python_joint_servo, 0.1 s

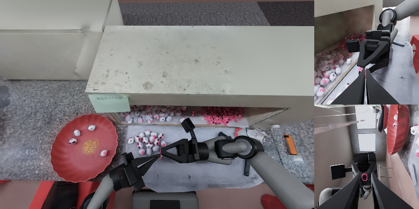R joints -26 24 -40 -64 80 61 -62, 410 28 113, -3 99 14, -5 14 -99, 18. L joints 27 41 -4 -130 13 -3 -44, 394 51 121, 47 -87 -14, -88 -46 -11, 2. Camera 371 44 538, 43 2 -90, 2 -100 -1
right.servo_j([-0.453, 0.422, -0.692, -1.120, 1.397, 1.067, -1.086])
right.gripper.move(0.018)
left.servo_j([0.474, 0.711, -0.074, -2.264, 0.221, -0.045, -0.764])
left.gripper.move(0.002)

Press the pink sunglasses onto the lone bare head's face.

right.servo_j([-0.462, 0.416, -0.692, -1.111, 1.389, 1.077, -1.091])
right.gripper.move(0.021)
left.gripper.move(0.000)
